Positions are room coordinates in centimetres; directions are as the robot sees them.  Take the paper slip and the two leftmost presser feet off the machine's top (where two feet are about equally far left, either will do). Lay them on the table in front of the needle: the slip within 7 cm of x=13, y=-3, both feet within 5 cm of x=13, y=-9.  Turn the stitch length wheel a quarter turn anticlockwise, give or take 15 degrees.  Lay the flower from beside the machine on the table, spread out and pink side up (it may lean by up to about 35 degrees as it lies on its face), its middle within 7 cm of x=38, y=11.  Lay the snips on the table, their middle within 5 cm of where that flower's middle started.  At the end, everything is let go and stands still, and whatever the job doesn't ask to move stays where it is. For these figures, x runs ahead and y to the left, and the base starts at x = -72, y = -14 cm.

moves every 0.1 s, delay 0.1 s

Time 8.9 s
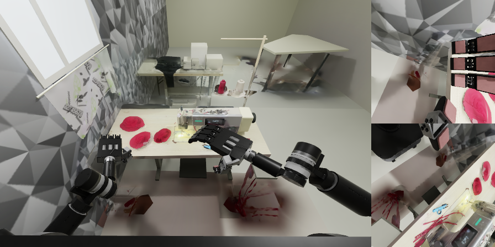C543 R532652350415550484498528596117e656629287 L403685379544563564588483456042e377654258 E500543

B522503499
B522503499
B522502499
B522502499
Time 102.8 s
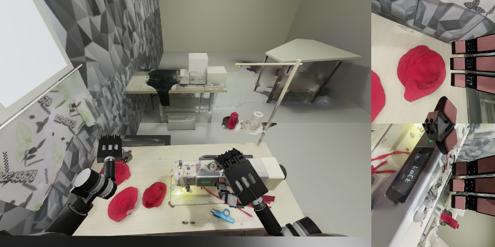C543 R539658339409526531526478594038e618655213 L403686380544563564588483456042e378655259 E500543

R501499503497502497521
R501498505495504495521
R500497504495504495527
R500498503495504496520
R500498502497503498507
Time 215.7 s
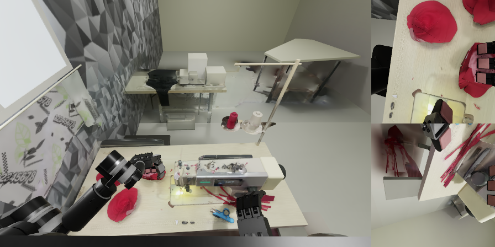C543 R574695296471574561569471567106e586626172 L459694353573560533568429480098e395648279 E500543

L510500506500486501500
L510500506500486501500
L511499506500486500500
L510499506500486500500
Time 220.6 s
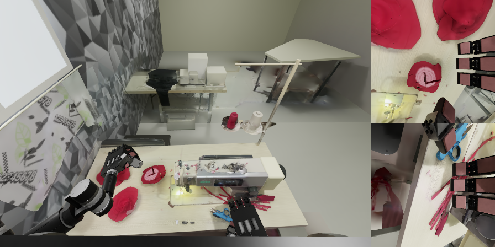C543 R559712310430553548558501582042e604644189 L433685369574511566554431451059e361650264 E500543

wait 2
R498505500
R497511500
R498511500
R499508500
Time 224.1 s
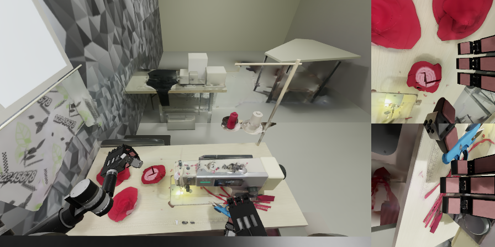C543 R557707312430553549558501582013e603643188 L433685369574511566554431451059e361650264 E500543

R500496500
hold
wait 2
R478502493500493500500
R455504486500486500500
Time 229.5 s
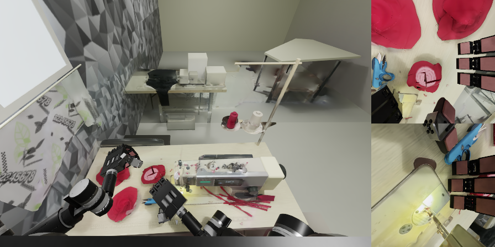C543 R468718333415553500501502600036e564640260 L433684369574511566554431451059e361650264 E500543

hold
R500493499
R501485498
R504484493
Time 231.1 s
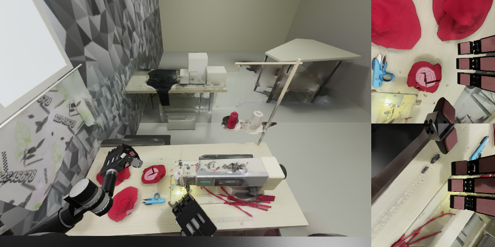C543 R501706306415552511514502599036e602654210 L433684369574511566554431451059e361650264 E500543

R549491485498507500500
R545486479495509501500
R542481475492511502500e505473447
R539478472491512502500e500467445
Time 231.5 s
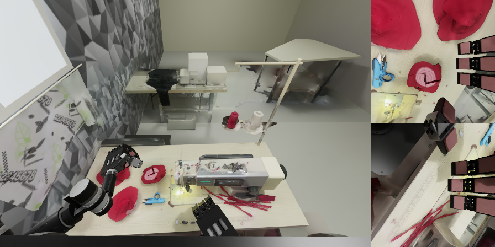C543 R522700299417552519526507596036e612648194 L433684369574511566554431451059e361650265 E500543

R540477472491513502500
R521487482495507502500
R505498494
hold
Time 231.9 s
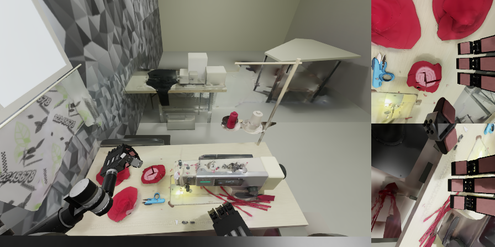C543 R534693291419553525538516591036e611637177 L433684369574511566554431451059e361650265 E500543

hold
hold
hold
hold
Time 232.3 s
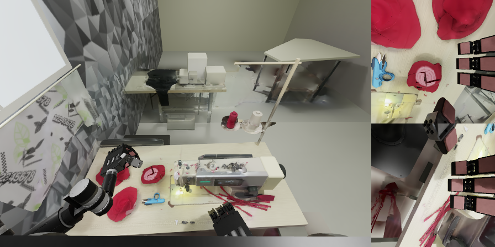C543 R534693291419553525538516591036e612637177 L433684369574511566554431451059e361650264 E500543

hold
hold
hold
hold
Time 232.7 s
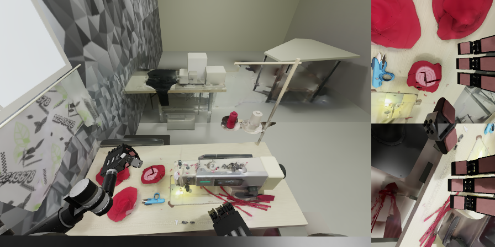C543 R534693291419552525538516591036e612637177 L433684369574511566554431451059e361650264 E500543

hold
hold
hold
hold
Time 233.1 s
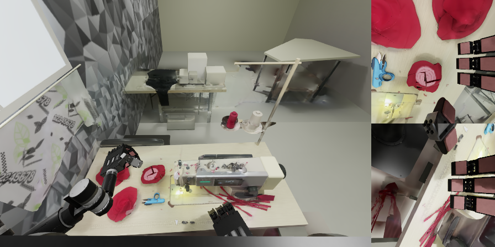C543 R534693291419552525538516591036e612637177 L433684369574511566554431451059e361650264 E500543

done
